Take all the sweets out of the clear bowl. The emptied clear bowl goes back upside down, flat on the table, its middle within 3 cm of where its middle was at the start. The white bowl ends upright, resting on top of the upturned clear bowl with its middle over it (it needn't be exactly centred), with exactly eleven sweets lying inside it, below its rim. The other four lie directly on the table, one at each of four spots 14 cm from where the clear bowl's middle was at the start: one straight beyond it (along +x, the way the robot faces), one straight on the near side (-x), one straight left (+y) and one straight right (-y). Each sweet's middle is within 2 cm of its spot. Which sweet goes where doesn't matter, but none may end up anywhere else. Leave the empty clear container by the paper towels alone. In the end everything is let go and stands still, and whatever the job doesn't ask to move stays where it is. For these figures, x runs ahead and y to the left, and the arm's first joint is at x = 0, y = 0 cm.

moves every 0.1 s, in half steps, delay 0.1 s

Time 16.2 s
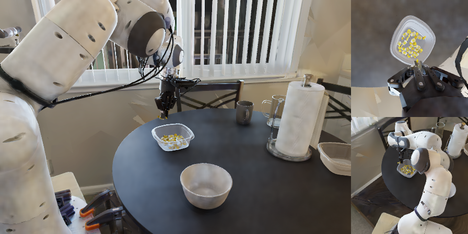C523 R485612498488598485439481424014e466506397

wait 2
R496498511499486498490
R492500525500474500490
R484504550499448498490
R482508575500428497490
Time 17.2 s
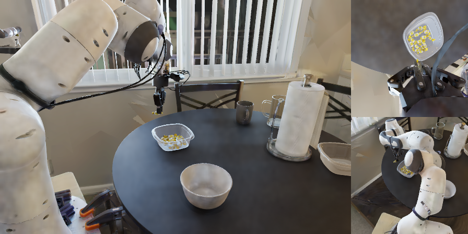C523 R478609508498598481486481403014e461512406

R497592586498426501490
R508622556498448501490
R522634526497474500490
R527630511500488500490
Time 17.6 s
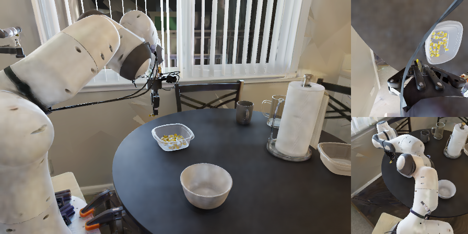C523 R474618518504598481524480405014e456524415

R527604511
R522578513
R518554516505500496490
R516542516503500495490
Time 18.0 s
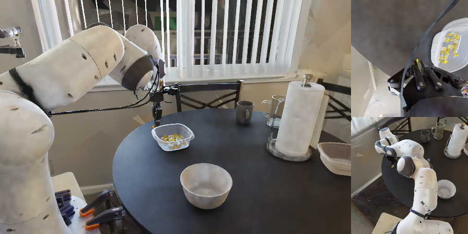C523 R475632517503598480528480406014e457531417

R516534516503500495490
R516530516503500495490
R514528517503500495490
R514528517503500495490
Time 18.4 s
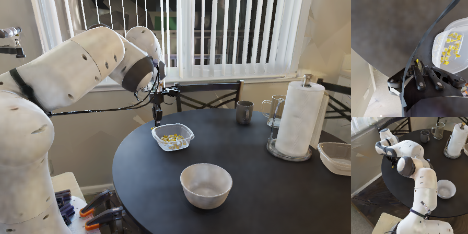C523 R476633517503598480528480406014e457532417

R513528515
R513528515
R510526515
R506518513
R503508510
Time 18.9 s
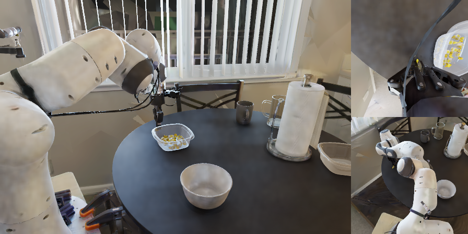C523 R477636518505598481528480406014e457534417

R501500507
R500496503
R502494499
R502496496
